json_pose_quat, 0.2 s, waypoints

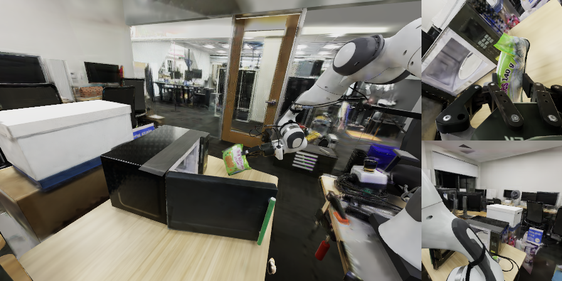R 507 -376 150, 85 43 -30, 10 -71 -70, 42. Camera 360 421 561, 38 -84 -40, -89 -44 8
{"arm": {"position": [0.507, -0.376, 0.150], "rotation": [0.355, -0.794, 0.145, -0.472], "gripper": 0.042}}

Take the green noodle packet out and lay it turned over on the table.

{"arm": {"position": [0.513, -0.420, 0.119], "rotation": [0.480, -0.710, 0.328, -0.399], "gripper": 0.003}}
